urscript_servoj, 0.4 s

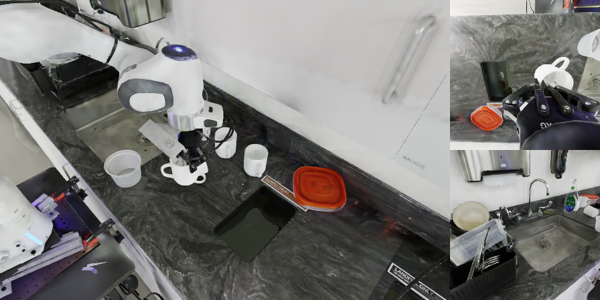R joints -9 0 -27 -127 -1 127 -34, 428 -308 310, -1 -1 -100, 4 100 -1, 6. Camera 102 -749 924, 51 49 -71, 70 -72 1
servoj([-0.1500, 0.0070, -0.4703, -2.2087, -0.0134, 2.2121, -0.6005])
rq_move(237)

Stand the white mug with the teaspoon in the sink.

servoj([-0.0914, -0.1541, -0.3772, -2.3428, -0.0634, 2.1972, -0.4008])
rq_move(255)
